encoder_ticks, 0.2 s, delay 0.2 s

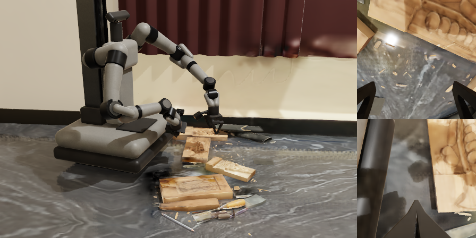R joints -13 35 -60 -120 -16 43 -53, 273 81 140, -18 54 -82, 98 17 -10, 0. L joints -45 45 -63 -86 -41 -18 -62, 440 202 154, 2 2 -100, -61 80 0, 89. Camera 952 -1632 905, -34 88 -34, 93 36 0
1895,2451,1368,688,1869,2534,1444,0,1533,2562,1329,1070,1584,1840,1345,89

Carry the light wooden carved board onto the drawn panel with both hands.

1972,2285,1322,867,1773,2507,1536,0,1597,2478,1382,1289,1287,1579,1567,89
